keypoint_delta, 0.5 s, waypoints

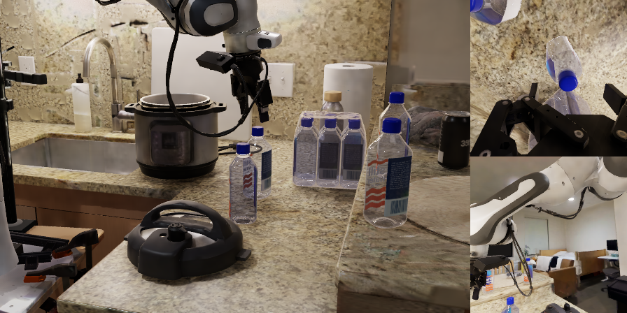R 48 292 1356, 16 98 9, -47 0 88, 88. Camera 377, 0 28 96, 100 0 0

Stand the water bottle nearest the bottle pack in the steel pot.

R507533507479500537520500460
